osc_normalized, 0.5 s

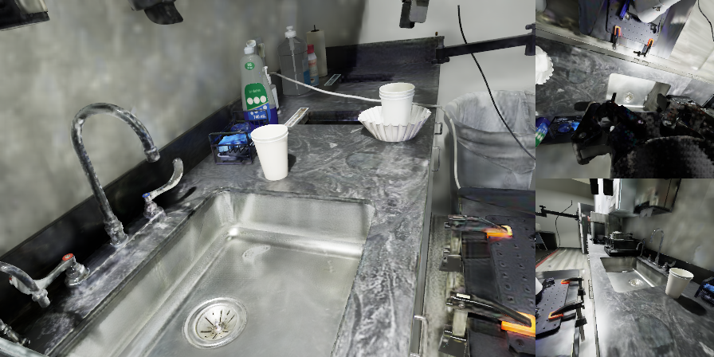R 295 -95 328, 13 25 -96, -21 95 22, 87. Camera 267 525 418, 40 -79 -47, -92 -37 -16

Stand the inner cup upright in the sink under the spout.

[0.418, -0.137, -0.189, -0.068, -0.056, 0.245, -0.01]
